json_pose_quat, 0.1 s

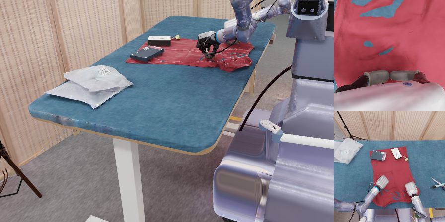R 347 -205 8, 3 1 -100, 93 38 3, 0, tips -4 104 106, -20 113 136, -22 84 85, -39 81 76, -54 84 60. L 398 29 8, 5 -1 -100, 71 -70 4, 0, tips 0 103 106, 21 114 135, 26 84 89, 39 86 72, 55 88 60. Camera -68 1408 565, 39 -78 -50, -90 -43 -4
{"right": {"position": [0.347, -0.205, 0.008], "rotation": [0.010, 0.559, 0.829, 0.013], "gripper": 0.000, "thumb": [-0.004, 0.104, 0.106], "index": [-0.020, 0.113, 0.136], "middle": [-0.022, 0.084, 0.085], "ring": [-0.039, 0.081, 0.076], "little": [-0.054, 0.084, 0.060]}, "left": {"position": [0.398, 0.029, 0.008], "rotation": [0.015, 0.922, 0.386, 0.019], "gripper": 0.000, "thumb": [0.000, 0.103, 0.106], "index": [0.021, 0.114, 0.135], "middle": [0.026, 0.084, 0.089], "ring": [0.039, 0.086, 0.072], "little": [0.055, 0.088, 0.060]}}

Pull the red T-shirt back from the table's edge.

{"right": {"position": [0.334, -0.213, 0.002], "rotation": [0.002, 0.552, 0.834, 0.002], "thumb": [-0.004, 0.104, 0.107]}, "left": {"position": [0.361, 0.027, -0.001], "rotation": [0.005, 0.932, 0.362, 0.002]}}
